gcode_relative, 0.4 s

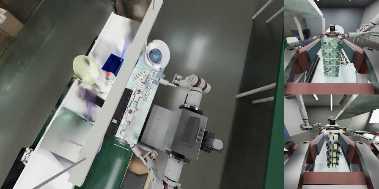R 437 -143 177, 0 100 1, 100 0 0, 41. L 440 -120 179, 1 -100 -3, -100 -1 0, 53. Camera 292 60 1418, 8 -23 -97, -93 -36 0

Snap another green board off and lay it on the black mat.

T1 G91 G1 X0.5 Y-0.9 Z1.1 A0.1 B-0.1 C-0.1 S0.0
T2 G91 G1 X0.6 Y-1.3 Z1.2 A-0.1 B0.0 C0.0 S11.9
